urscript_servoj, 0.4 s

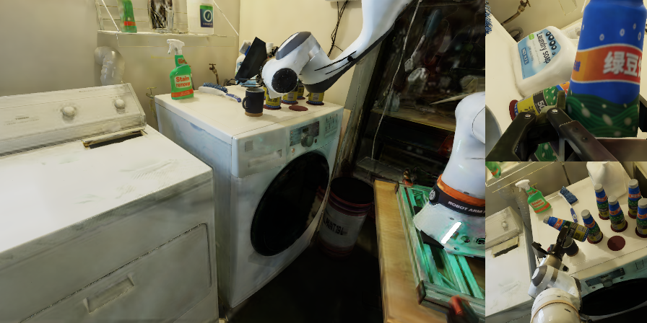R joints 8 9 -12 -120 -111 114 -107, 666 -230 200, 49 -87 2, -41 -21 89, 65. Camera 330 718 308, 35 -80 -49, -91 -42 4
servoj([0.1444, 0.1571, -0.2032, -2.1011, -1.9435, 1.9955, -1.8740])
rq_move(67)

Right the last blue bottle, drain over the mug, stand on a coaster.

servoj([0.1453, 0.0276, -0.2362, -2.3472, -2.0567, 1.9730, -2.2626])
rq_move(183)
